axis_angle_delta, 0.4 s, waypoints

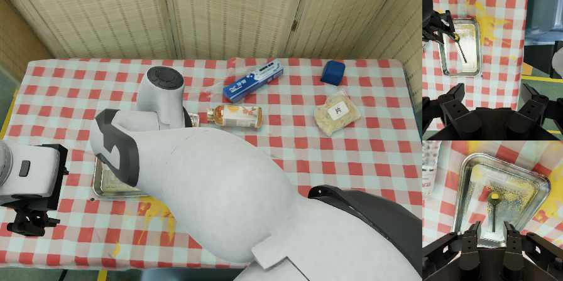R 498 163 102, -12 36 -93, -94 -33 -1, 35. L 334 254 319, 1 -1 -100, -100 0 -1, 85. Camera 227 -46 845, 38 2 -93, -2 -100 -2

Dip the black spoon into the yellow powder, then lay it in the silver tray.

right position: -0.4 -0.5 0.0; rotation: -0.93 0.08 -0.35 1.8; gripper: 3.5
